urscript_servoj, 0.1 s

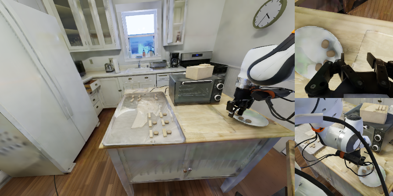R joints -28 -4 1 -161 -3 155 4, 318 -158 63, -4 2 -100, 47 88 0, 59. Camera 298 483 428, 71 -53 -47, -63 -78 -7
servoj([-0.4897, -0.0643, 0.0144, -2.8145, -0.0513, 2.7040, 0.0684])
rq_move(85)

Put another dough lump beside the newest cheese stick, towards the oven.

servoj([-0.5464, -0.1063, -0.0235, -2.8608, -0.0760, 2.7499, 0.1200])
rq_move(84)
